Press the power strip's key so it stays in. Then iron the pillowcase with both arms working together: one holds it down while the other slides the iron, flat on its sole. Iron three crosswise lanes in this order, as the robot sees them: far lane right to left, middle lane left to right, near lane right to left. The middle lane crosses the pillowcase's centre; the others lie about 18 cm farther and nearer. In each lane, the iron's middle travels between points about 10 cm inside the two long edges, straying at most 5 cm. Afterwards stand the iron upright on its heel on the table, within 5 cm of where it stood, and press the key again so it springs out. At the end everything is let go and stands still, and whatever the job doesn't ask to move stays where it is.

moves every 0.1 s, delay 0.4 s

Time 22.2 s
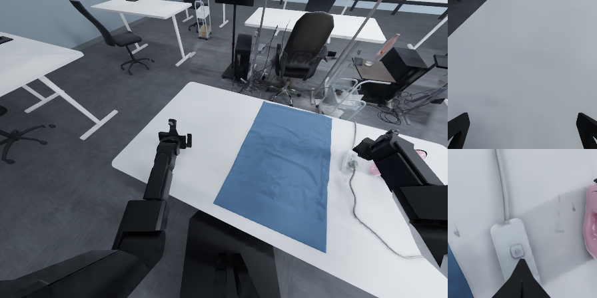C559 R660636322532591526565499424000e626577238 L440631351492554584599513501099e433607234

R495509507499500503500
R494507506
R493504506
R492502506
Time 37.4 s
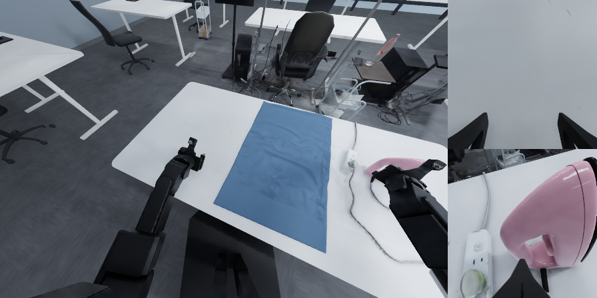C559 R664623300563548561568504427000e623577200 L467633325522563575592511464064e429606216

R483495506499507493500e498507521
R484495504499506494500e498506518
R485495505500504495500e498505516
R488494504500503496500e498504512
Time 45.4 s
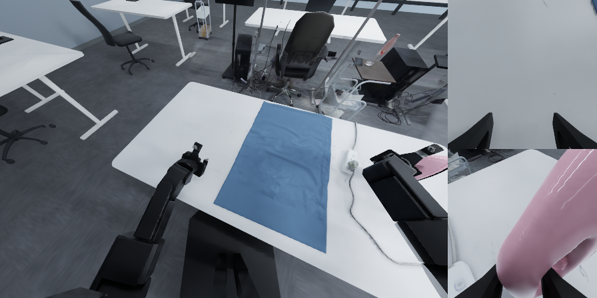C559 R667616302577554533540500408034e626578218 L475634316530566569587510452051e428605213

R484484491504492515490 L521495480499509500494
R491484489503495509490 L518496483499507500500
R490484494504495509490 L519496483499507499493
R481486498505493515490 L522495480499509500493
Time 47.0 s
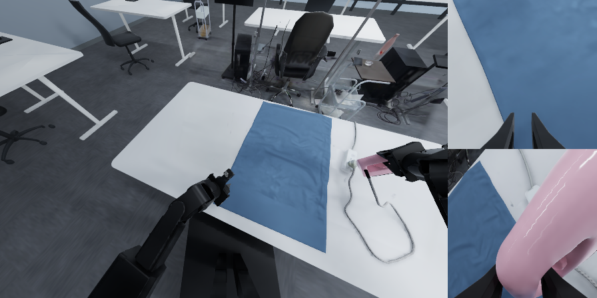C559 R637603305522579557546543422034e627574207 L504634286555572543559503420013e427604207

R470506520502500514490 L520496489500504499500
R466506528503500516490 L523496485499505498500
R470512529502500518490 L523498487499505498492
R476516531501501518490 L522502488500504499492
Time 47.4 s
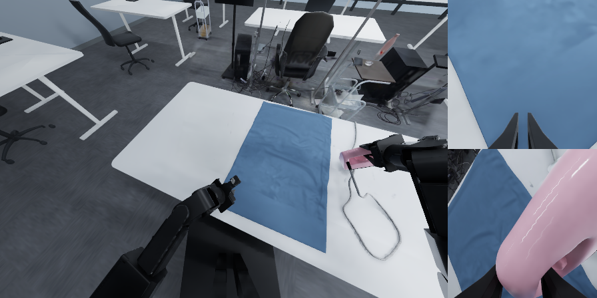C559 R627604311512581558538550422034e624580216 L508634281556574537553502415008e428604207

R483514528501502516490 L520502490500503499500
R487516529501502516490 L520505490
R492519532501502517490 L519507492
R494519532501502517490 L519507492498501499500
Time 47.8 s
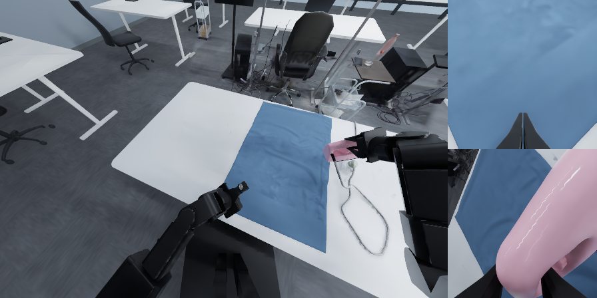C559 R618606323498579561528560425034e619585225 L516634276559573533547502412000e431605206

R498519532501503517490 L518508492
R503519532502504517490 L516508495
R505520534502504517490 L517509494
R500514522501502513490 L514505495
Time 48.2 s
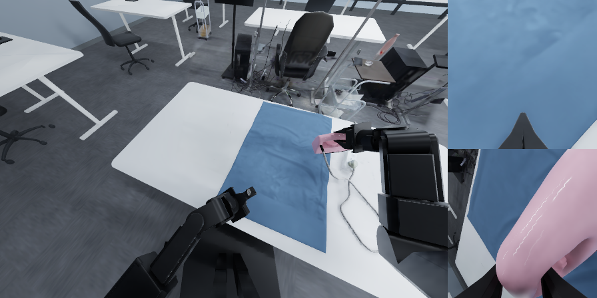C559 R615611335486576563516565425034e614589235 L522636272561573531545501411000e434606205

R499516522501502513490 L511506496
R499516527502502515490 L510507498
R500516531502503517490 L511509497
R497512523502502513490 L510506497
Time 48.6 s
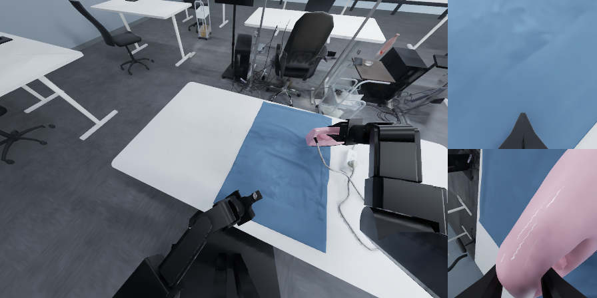C559 R619617345478572566502568426034e611590244 L526639270561573530544500410000e437607205

R495514516501501511490 L508507498
R493516513501500510490 L506507499
R492514513501501509490 L506508499
R491510511502501508490 L505506500
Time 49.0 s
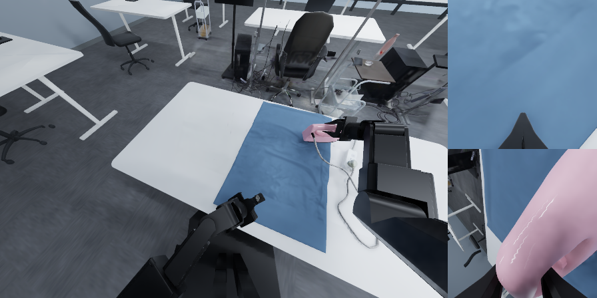C559 R622621354472568568492569428034e609588252 L528642269561574530544500410000e439607205

R489506510502500507490 L505504500
R489505508502499506490 L505503501
R489504507502499505490 L505503501
R488507504501499505490 L505503502
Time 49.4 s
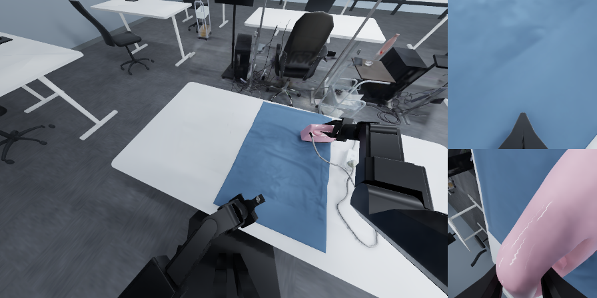C559 R623627357469566568487568428034e609587256 L528645269561574530545500410000e439607205

R488509503501499505490 L504504502
R488512502501499505490 L504505501
R487510502500499505490 L504505501
R486510501499500506490 L504504501
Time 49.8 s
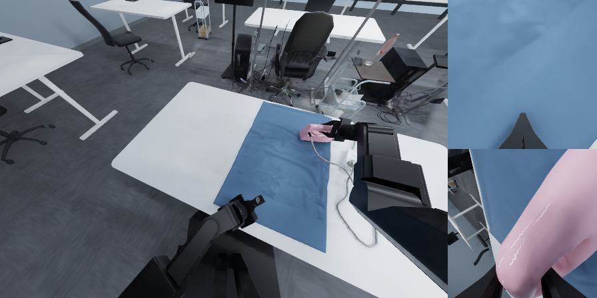C559 R623628359468565569487569429034e609587257 L529646268561573530545500411000e439607205

R486509501500500505490 L503504501
R486508500500499505490 L504504500
R486508500499499505490 L503504500
R486509500499499505490 L503504500
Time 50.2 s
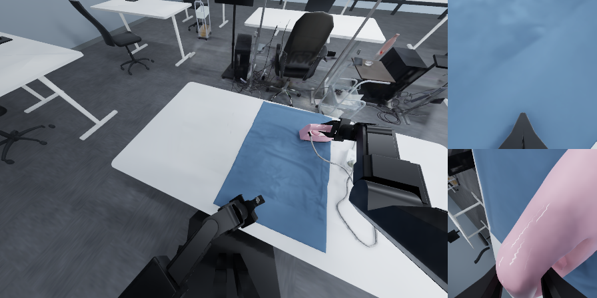C559 R624629359468564570487570430034e609587258 L529646269562573531545500411000e439607205

R488508500500499504490 L502503500
R490508499499499503490 L502503500
R494506497 L501503500
R498504497 L501503500
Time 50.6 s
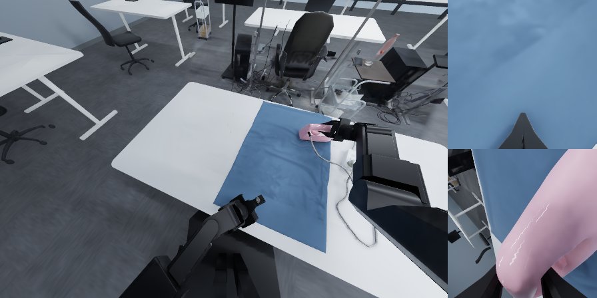C559 R623629360467563570486570430034e608587258 L529646269561573531545500411000e440607205

R498504498 L501503500
R499503498 L501503500
R499503498 L501503500
R499503498 L500503500
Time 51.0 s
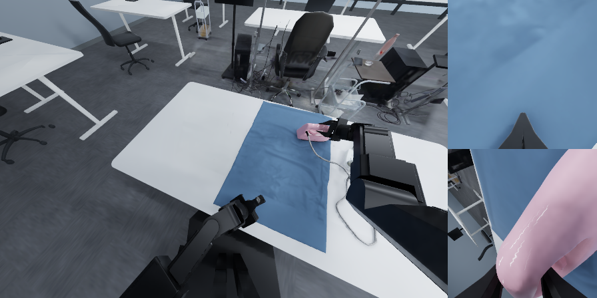C559 R621629360466562570485570430034e607587258 L530646269561573531545500411000e440607205

R499503498 L501503500
R499503498 L500503500
R499503498 L500503500
R499503498 L500503500
R499503498 L500503500
R499502498 L500503500
R499502498 L500503500
R499502498 L500502500
R499502498 L500502500
R499502499 L500503500
R499502499 L500502500
R499502499 L500503500
R500502499 L500503500
L500503500
R500502499 L500503500
L500503500
L500503500
L500503500
R495497501502499502490 L500503500
R490494503504498504490 L500503500
R478493509504496504490 L500503500
R468493515503494503490 L500503500
R459493520503492502490 L500503500
R455493522503491501490 L500503500
R470493516502494500490 L500503500
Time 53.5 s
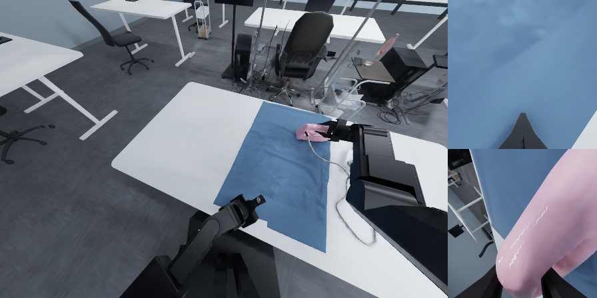C559 R619629360463560571484571431034e606588259 L530646269562573531545500411000e440607205

R475493516502494499490 L500503500
R472493518502493499490 L500503499
R477493516501495499490 L500503500
R473493516501495500490 L500503500
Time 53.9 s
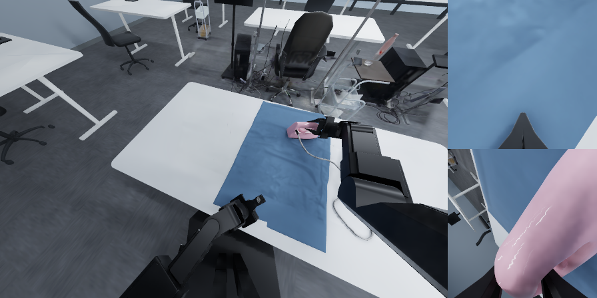C559 R605629365454558568489572431034e603589262 L530646269561573531545500411000e440607205

R472493517502494499490 L500503499
R479493515502495499490 L500503500
R474493517501494500490 L500503500
R473493518501494499490 L500503499
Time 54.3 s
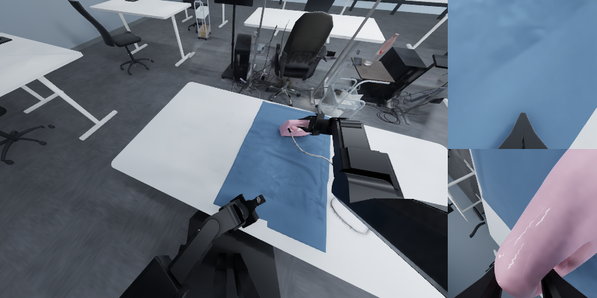C559 R596629369450558564494572431034e600588267 L530646269561573531545500411000e440607205

R480493515502496499490 L500503499
R474493515502494500490 L500503500
R473493517502493499490 L499503500
R480493516501496499490 L499503500
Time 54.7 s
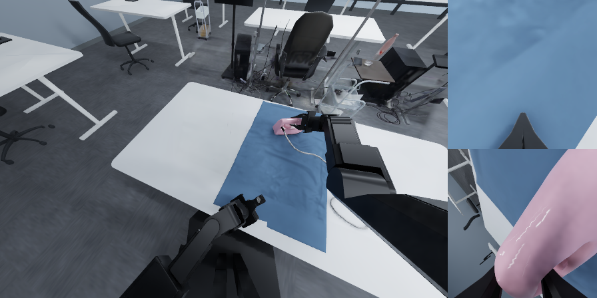C559 R587629373445558560500572430034e597587271 L530646269562573531545500411000e440607205

R475493516501495499490 L500503499
R500500500500500500490 L499503499 B500500500
R500500500500500500490 L499503500
R505500498 L499503499
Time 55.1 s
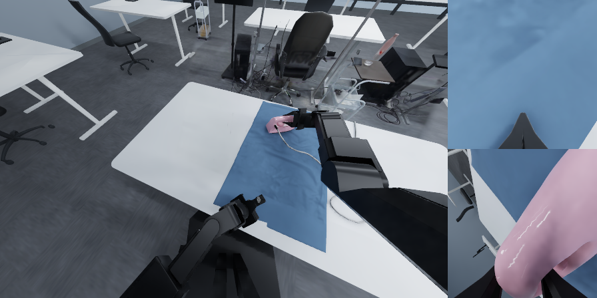C559 R576629377440558556505572431034e594586276 L530646269562573531545500411000e440607205

R506500499 L499503499
R504499500499501498490e501500499 L499503499
R501499500497502496490e499500501 L499503499
R499498501497501495490e498500502 L499503499
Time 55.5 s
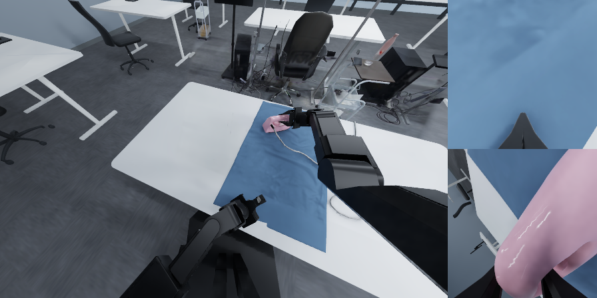C559 R574629377440558555506572431034e592585277 L530646269562573531545500411000e440607205

R500498501499500496490e499499501 L499503499
R502498501 L499503499
R502498501 L499503500
R502498501 L499503499
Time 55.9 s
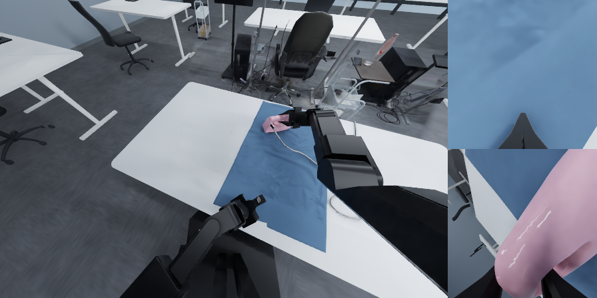C559 R574629377442561554507570429034e592585277 L530646269562573531545500411000e440607205

R502497501 L499503499
R502497501 L499502499
R502497501 L499503499
R502498501 L499502500
R502497501 L499503500
R502498501 L499502499
R502497501 L499502499
R502498501 L499502500
R502498501 L499502499
R502498501 L499502500
R498495504503499501490 L499502499
R494491506505498503490 L499502500
R483492513504496503490 L499502499
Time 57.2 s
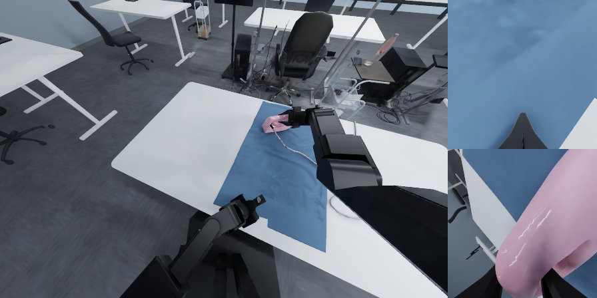C559 R573629377442562554508570429034e592585278 L530646269562573531545500411000e440607205

R473492520502494502490 L499502499
R467498517499493500490 L499502499
R467505509498493499490 L499502499
R475505490497496499490 L499503499
R482505475496498498490 L499502499
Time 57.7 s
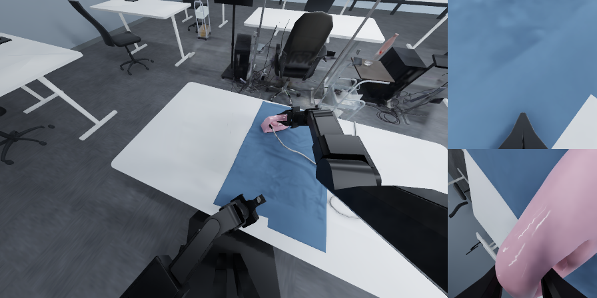C559 R570629379439559553510572431034e590585279 L530646269562573531545500411000e440607205

R482504465 L499502499
R483504463499498500490 L499502499
R483504462 L499503499
R484504462500498501490 L499503499
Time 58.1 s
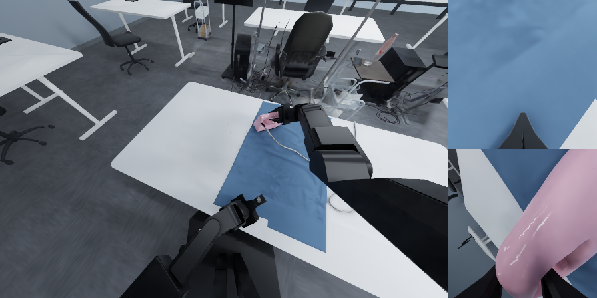C559 R559629378437562547516570430034e586585281 L530646269562572531545500411000e440607205

R484504462 L499503499
R500500500500500500490 L499502499
R500500500500500500490 L499502499
R507500510498502499490 L499502500
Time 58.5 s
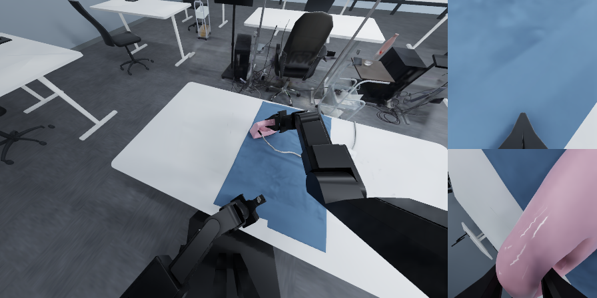C559 R552629365436562546518570431034e585593270 L530646269562572531545500411000e440607205

R508498512 L498503499
R507499506 L498502499
R505498503e501499501 L498503499
R502498501e499501498 L499502500
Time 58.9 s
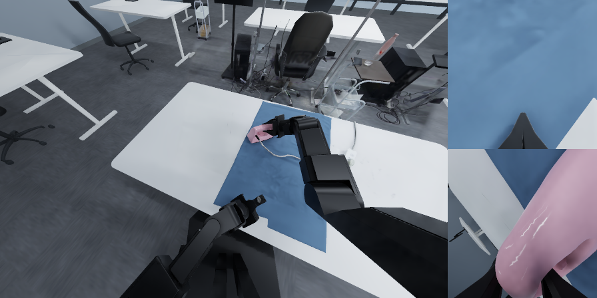C559 R550629363436562544519569430034e584596266 L530646269562572531545500411000e440607205

R500498499502501500490e498502497 L498502500
R501498499e499502497 L498503499
R501498500 L498503499
R502498502 L498503499
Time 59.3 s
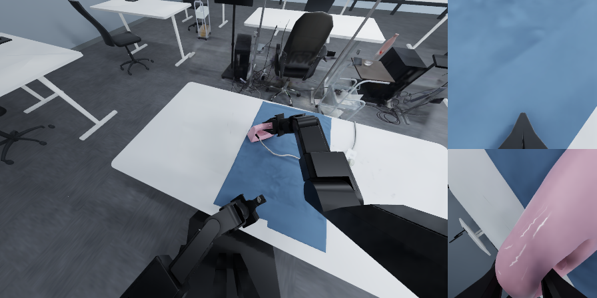C559 R550629363436563544519569430034e584596267 L530646269562572531545500411000e440607205

R502498502 L498503499
R502498502 L498502500
R502497502 L498503499
R502498502 L498503499
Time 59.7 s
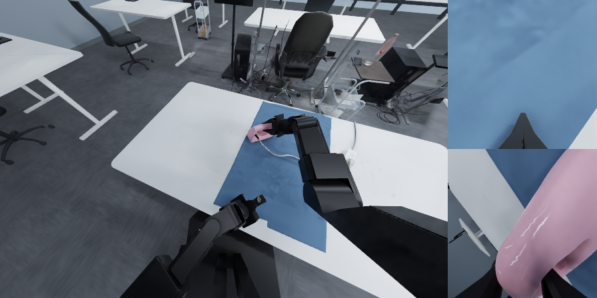C559 R549630362436562545519570431034e583597266 L530646269562572531545500411000e440607205

R502498502 L498503499
R502498501 L498503499
R502498501 L498503499
R502498501 L499503499
R501498501 L498503499
R502499501 L498503499
R501499501 L498503499
R501499501 L499502499
R501499501 L498503499
L498502499
R501498501 L498502499
L498503499
R500501497499500500490 L498502500
R498504493 L498502500
R495504482499499499490 L498503499
R491504471 L498503499
R489505464498498499490 L498503499
R488505463498498499490 L499502500
R496505467498499498490 L499502500
R504505470498500496490 L498502499
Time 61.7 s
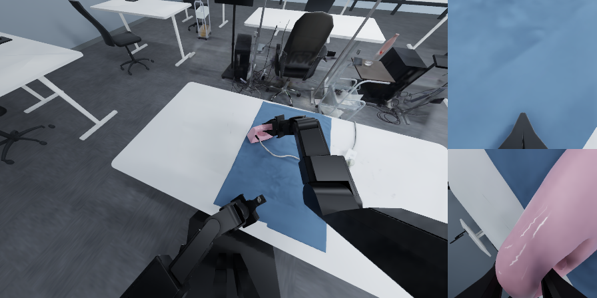C559 R549629358437562546519570431034e583598262 L530646269562572531545500411000e441607205

R518505475498501496490 L498503499
R529504478498502497490 L498502500
R539505481498504497490 L498502500
R543505483499505497490 L498502500
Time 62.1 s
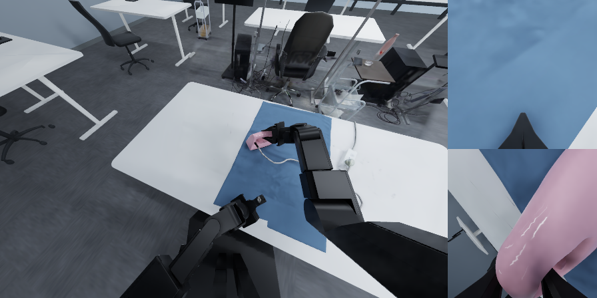C559 R547629348437563545519569430034e584602253 L530646269562572531545500411000e441607205

R543505482499504497490 L498502499
R543505482498504497490 L498502500
R542505482498505497490 L499502500
R542504482498505497490 L498502500
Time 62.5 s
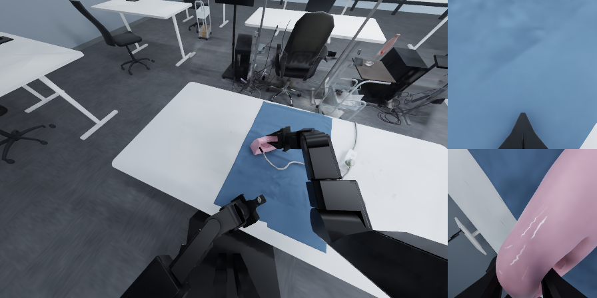C559 R555629341438564546518568429034e588602246 L531646269562572531545500411000e441607205

R541505481498505498490 L498502499
R541505481498504498490 L498502499
R541505481498504497490 L499502500
R541504481498505497490 L498502500
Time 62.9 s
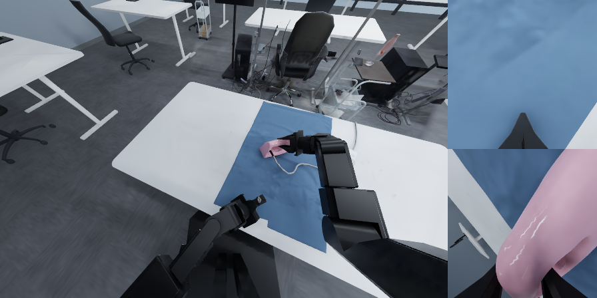C559 R567630336440564548515568428034e594601240 L531646269562572531545500411000e441607205

R541504481498505497490 L498502499
R540504481498504498490 L499502499
R539505481498504498490 L498502500
R540505482498505498490 L498501500
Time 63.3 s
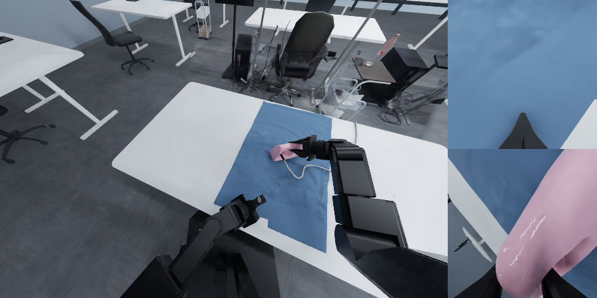C559 R580630331442564551512568428034e599600233 L531646269562572531545500411000e441607205

R534505480498504499490 L498502500
R529506478498503500490 L499502500
R515506473498501500490 L499502500
R503505468498499500490 L499502499
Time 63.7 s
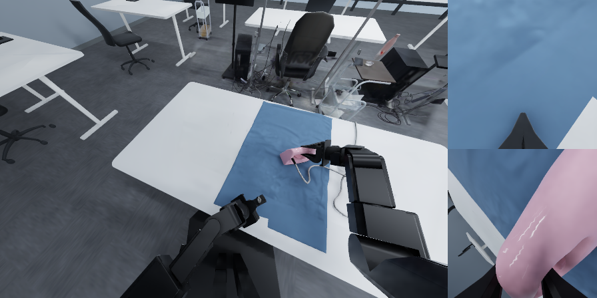C559 R592630325445564553509568427034e603598226 L531646269562572531545500411000e441607205

R492505463498497500490 L498502499
R487505463498496500490 L498502500
R484505464498495500490 L498502500
R480505464498495501490 L498502500
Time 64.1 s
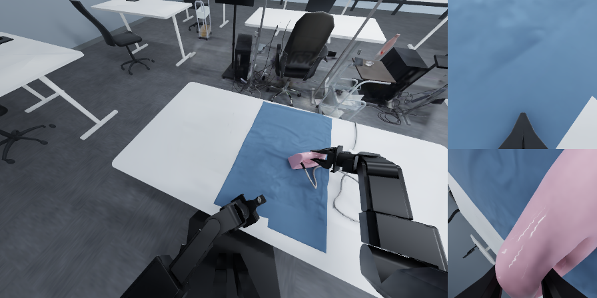C559 R598630317445563555507569428034e605596219 L531646269562572531545500411000e441607205

R478505463499496501490 L498502499
R477505463498496502490 L498502499
R477504463498496502490 L498502500
R479504465498495502490 L498501500
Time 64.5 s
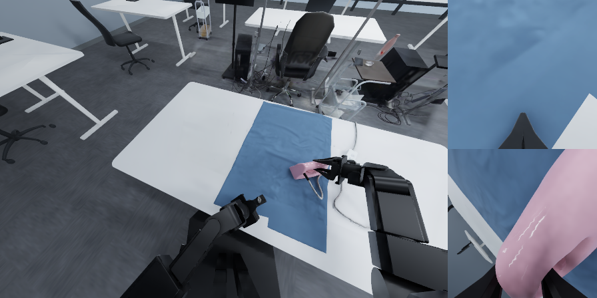C559 R596630305444564552511568428034e604595207 L531646269562572531545500411000e441607205

R483504475498497502490 L498502500
R485503479499498501490 L498502500
R486501480500498501490 L499501499
R485501478500497501490 L499502499
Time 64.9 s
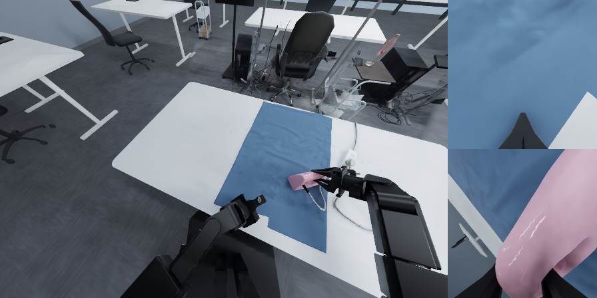C559 R590630293441564549514569429034e602593197 L531647269562572531545500411000e441607205

R488501483 L498502500
R489500487 L498501500
R490500488500498501490 L498501500
R490500489e499495490 L498501500
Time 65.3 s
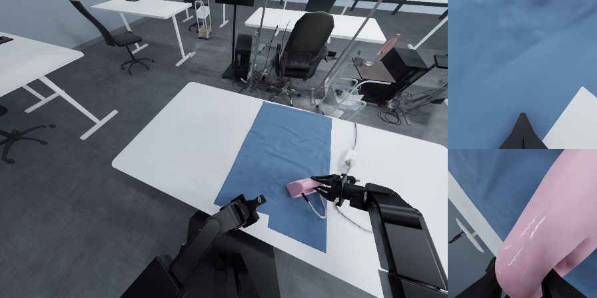C559 R587630287440563548516569430034e600592190 L531647269562572531545500411000e441607205

R491499490 L498501500
R491499491 L499501499
R491499492 L499501499
R491499492500497501490 L498501500
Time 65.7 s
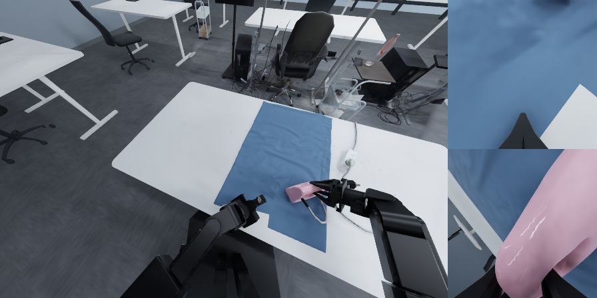C559 R585630283439563548516570430034e599590186 L531647269562572531545500411000e441607205

R492499494 L498501500
R493499497 L498501500
R494499498
R494499498
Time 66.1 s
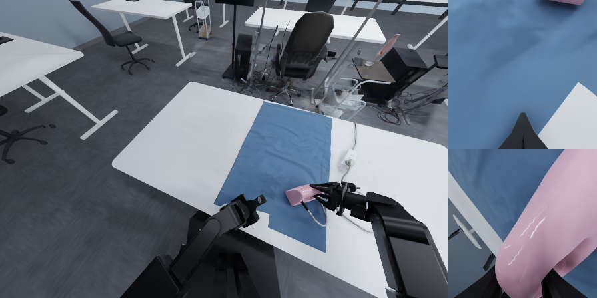C559 R584630281439563547517569430034e598589184 L531647269562572531545500411000e441607205

R494499499
R494499499 L498501500
R494499499 L498501500
R494498499 L498501500
R496499500
R497499501
R498499501
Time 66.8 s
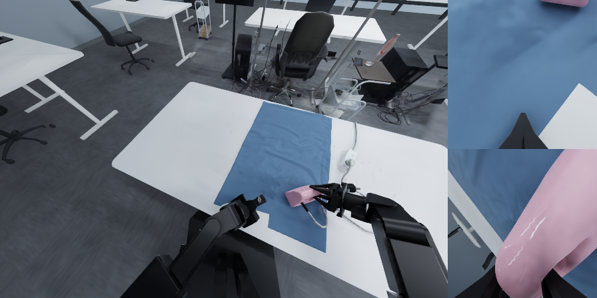C559 R583630280438563547518569430034e598589184 L531647269562572531545500411000e441607205

R498499501
hold
R495497502503500501490 L499501500
R492495504505500502490 L499501500
R484495508505500502490 L498501500
R479495512504499502490 L498501500
R473495516503497501490 L498502499
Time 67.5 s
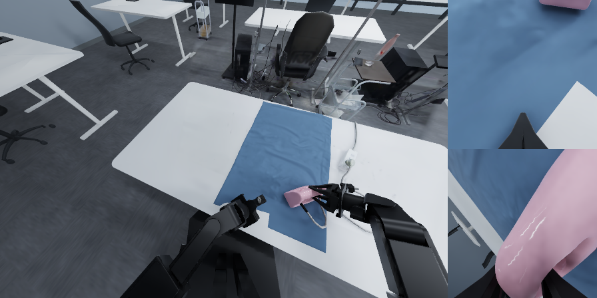C559 R582630280437562547518570431034e597589183 L531647269562573531545500411000e441607205

R472495519502498500490 L499501499
R473494520503498499490
R472494519503498499490
R473494519503497499490
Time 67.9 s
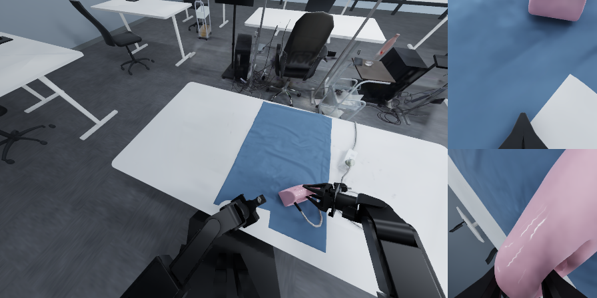C559 R574630281434559547516572433034e594592184 L530647269562573531545500411000e441607205

R473494519503497499490
R475494520502498499490 L498501500
R474494520502498499490 L498501500
R474494520503498499490
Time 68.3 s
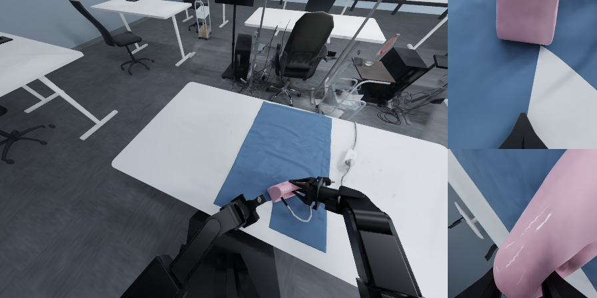C559 R562630287432558545518572433034e590596190 L530647269562573531545500411000e441607205

R474494519503498499490
R474494519503498499490
R474494520503498499490
R475495521502499499490
